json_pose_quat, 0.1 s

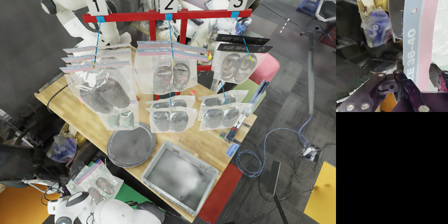R 555 646 93, 63 19 -75, -58 -52 -63, 41. Camera 190 140 1439, 49 -12 -86, -22 -98 1
{"arm": {"position": [0.555, 0.646, 0.093], "rotation": [0.246, -0.834, 0.424, -0.255], "gripper": 0.041}}

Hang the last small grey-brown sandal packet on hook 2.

{"arm": {"position": [0.558, 0.641, 0.101], "rotation": [0.241, -0.831, 0.428, -0.260], "gripper": 0.000}}
